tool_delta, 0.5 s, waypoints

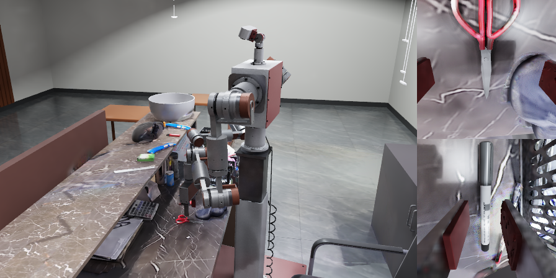R -16 980 1969, 13 94 31, 39 -33 86, 25. L -93 970 1621, 1 100 -1, 33 1 94, 84. Camera 1043, 0 34 94, 100 0 0

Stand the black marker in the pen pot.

R500500549501500500499 L501502499500500500501
